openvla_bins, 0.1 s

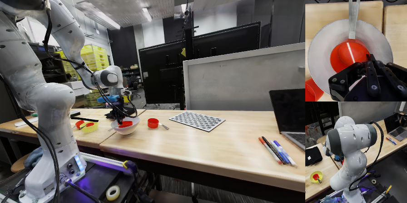R -202 137 756, 9 99 7, -89 5 46, 4. Camera 337, -13 -97 -23

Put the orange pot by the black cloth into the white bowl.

128 128 128 128 128 128 0
